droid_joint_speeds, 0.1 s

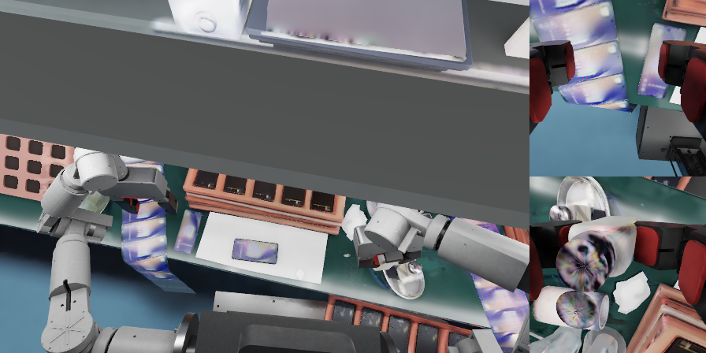R joints 60 102 -41 -89 -22 -78 45, 281 -303 178, -6 -23 -97, -21 95 -21, 23. L joints -149 -62 126 -112 -71 133 -66, 392 436 140, 2 1 -100, 2 -100 -1, 106. Camera 79 54 1171, 41 2 -91, 9 -100 2

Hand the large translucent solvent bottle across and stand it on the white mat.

[-0.28, 0.09, 0.53, 0.35, -0.32, -0.25, 0.84, 0.87, 0.00, 0.00, 0.00, 0.00, 0.00, 0.00, 0.00, 0.00]
